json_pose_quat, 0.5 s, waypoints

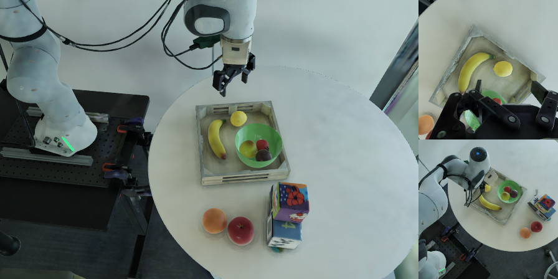R 554 104 183, 1 2 -100, 70 71 2, 88. Camera 558 -606 872, -7 58 -81, 99 11 0
{"arm": {"position": [0.554, 0.104, 0.183], "rotation": [0.002, 0.378, 0.926, 0.012], "gripper": 0.088}}

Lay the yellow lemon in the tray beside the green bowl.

{"arm": {"position": [0.531, 0.096, 0.201], "rotation": [-0.001, 0.379, 0.925, -0.003]}}
